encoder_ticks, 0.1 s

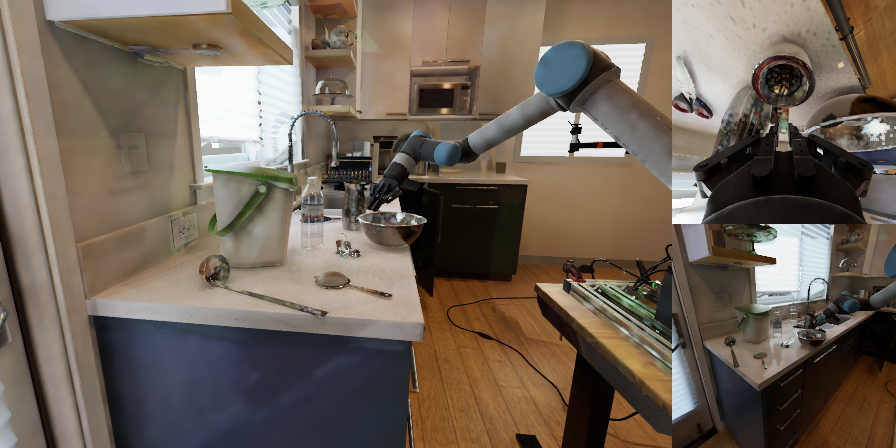R joints -224 -42 71 -126 -48 93, 768 -327 90, 53 42 -74, -69 72 -8, 15. Camera 737 807 294, 13 -96 -23, -99 -14 0
-501,1574,2860,609,1501,3108,15

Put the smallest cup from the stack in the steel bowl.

-502,1565,2855,636,1502,3088,0
